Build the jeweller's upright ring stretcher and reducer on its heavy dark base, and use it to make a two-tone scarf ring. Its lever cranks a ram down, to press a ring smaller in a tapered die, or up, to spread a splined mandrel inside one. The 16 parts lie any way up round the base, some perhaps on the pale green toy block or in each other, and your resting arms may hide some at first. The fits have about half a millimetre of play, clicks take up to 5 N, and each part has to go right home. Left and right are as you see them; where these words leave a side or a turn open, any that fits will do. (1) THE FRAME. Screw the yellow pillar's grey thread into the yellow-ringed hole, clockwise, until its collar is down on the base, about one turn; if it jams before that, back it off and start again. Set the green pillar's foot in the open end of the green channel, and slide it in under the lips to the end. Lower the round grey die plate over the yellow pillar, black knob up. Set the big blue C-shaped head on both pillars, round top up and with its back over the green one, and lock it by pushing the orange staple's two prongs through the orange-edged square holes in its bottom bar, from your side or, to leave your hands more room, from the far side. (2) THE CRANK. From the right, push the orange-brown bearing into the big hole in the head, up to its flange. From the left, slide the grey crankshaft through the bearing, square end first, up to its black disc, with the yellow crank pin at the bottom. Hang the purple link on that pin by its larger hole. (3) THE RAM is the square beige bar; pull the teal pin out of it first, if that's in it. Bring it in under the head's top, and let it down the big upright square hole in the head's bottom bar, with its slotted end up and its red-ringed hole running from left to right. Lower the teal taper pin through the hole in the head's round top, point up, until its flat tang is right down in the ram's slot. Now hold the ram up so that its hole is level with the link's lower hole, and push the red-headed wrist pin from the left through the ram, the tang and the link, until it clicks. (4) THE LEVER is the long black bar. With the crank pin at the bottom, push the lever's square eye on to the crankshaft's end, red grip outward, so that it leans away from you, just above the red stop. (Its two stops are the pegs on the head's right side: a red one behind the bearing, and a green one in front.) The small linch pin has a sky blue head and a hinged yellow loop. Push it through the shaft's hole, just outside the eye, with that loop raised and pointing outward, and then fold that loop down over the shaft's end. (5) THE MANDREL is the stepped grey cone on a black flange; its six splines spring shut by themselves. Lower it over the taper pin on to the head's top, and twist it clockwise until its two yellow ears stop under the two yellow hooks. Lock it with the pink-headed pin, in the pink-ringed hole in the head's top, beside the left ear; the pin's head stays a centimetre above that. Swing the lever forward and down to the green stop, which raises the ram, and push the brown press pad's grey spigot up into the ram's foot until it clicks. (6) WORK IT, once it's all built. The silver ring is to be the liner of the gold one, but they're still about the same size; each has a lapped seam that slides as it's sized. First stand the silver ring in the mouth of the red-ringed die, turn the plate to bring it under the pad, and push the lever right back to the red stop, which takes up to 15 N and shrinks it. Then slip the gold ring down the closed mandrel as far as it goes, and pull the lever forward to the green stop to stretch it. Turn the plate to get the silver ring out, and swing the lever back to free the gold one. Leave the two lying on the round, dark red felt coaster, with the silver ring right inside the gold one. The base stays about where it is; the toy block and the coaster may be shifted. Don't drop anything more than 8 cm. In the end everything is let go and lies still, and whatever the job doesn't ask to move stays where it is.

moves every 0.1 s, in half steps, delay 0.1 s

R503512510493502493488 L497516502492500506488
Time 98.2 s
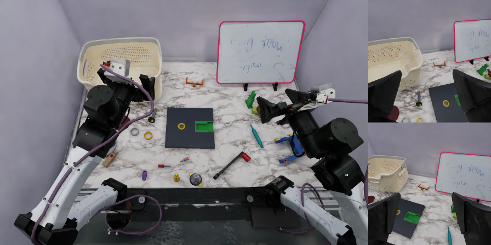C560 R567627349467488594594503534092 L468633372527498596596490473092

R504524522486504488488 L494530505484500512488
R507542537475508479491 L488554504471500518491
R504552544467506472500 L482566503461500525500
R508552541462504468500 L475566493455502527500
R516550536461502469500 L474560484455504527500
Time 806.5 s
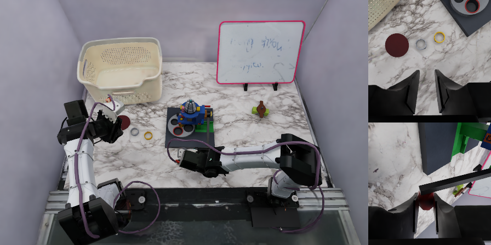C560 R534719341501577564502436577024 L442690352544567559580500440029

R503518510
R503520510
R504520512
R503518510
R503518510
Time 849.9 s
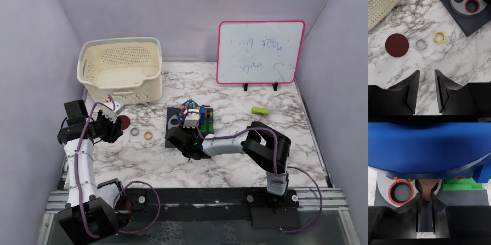C560 R508721367501549587600501499016 L442690352544567559580500440029

R506504498499500498495
R506504498499500498505
R505504497
R505502497
R505504497
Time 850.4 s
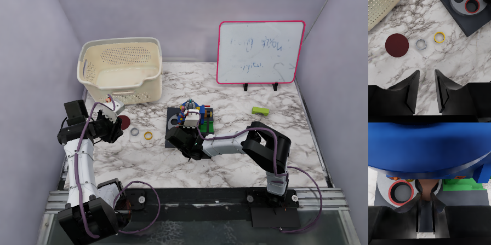C560 R508721367501549587600501499016 L442690352544567559580500440029

R505502497
R505502497
R505504497
R505502497
R503502498
hold
hold
R502500499499500498490
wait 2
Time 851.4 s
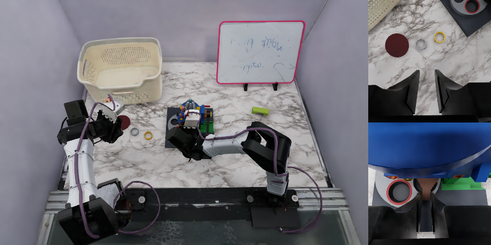C560 R509721367501549587600500499015 L442690352544567559580500440029

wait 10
R498496501
R497494502
R497494502
R497494502
R497496502
R497496502
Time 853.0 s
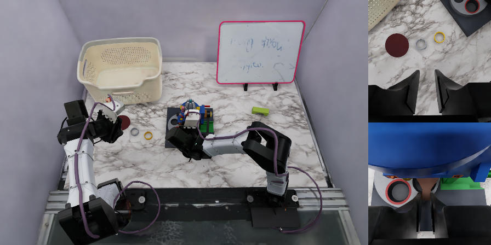C560 R509721367502549587600499499015 L442690352544567559580500440029

R497496502
R498496501
R498496501
R498496501
R498496501
R498496501
R498496501
R498496501
R498496501
R498496501
R498496501
R494496499
R492494499
R492494499
R492496499
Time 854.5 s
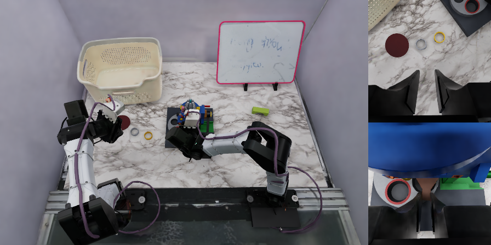C560 R509721367502550586600498499015 L442690352544567559580500440029

R490496500
R493496500
R491496501
R491496501
R491496501
R494496502
R494496502
R494496502
R495496503
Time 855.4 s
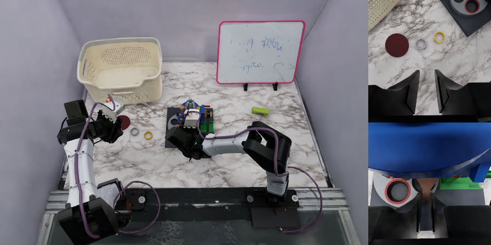C560 R509721367502550586600499498015 L442690352544567559580500440029

R497498502
hold
hold
hold
R498502501
R498504501
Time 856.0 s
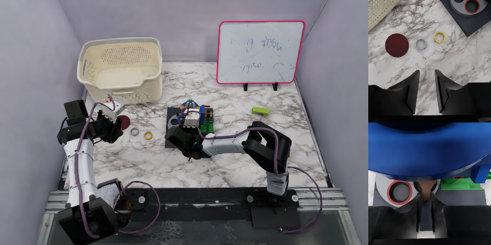C560 R508720367502550587600500498015 L442690352544567559580500440029

R500504500
R502506499
R502506499
R502506499
R502506499
R503506500
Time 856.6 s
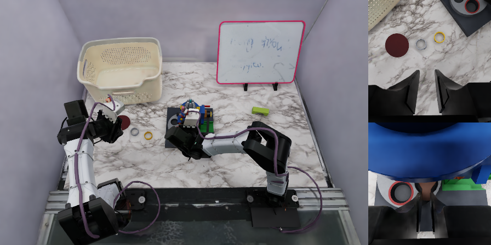C560 R508721367501550587600500498015 L442690352544567559580500440029

R502502499
hold
R502500499502500499515
R503500500502500499516
R503500500500500500514
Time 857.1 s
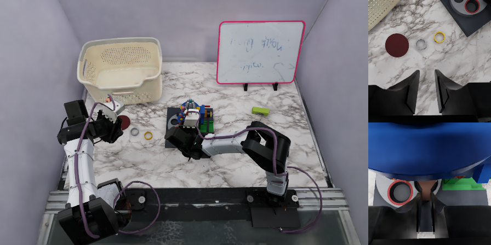C560 R508721367501549587600500498028 L442690352544567559580500440029

R504502499
R503502498
R503502498
R503502498
R504502499
R504502499
R503502498
R503502498
R503502498
R503502498
hold
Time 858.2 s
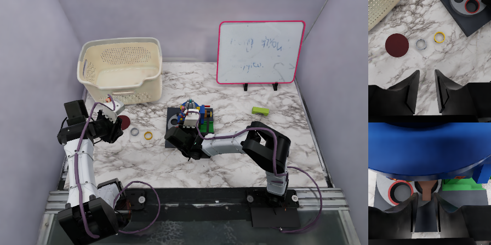C560 R508721367502549587600500498029 L442690352544567559580500440029

R502494489
R501488477
R501482470
R498476467
R499472471
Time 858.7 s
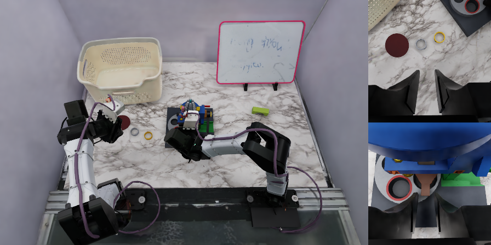C560 R508721364501551586600498500029 L442690352544567559580500440029

R503476483505502504500
R503476488505504504500
R505476489505504504500
R505476487504504502500
R504474485504504502500
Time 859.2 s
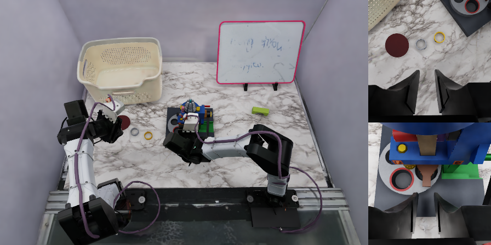C560 R508720361501551586600498500029 L442690352544567559580500440029

R502474486505504504500
R500474493505504504500
R499474498506504505500
R498476504506502505500
R495474503506502505500
